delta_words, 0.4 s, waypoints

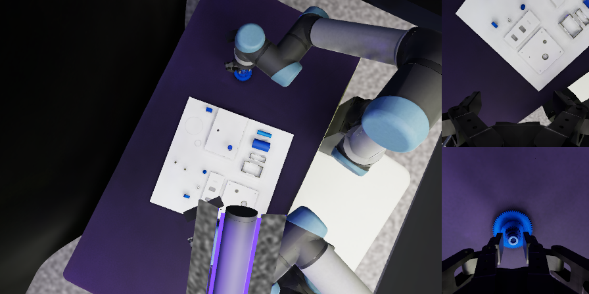R 78 1281 369, 1 100 0, 97 -1 26, 25. L -9 1037 -132, 2 100 -3, 91 0 41, 85. Camera 1343, 0 100 8, 100 0 0

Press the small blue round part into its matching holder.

R up 20 tipaway 0 open 1 L right 0
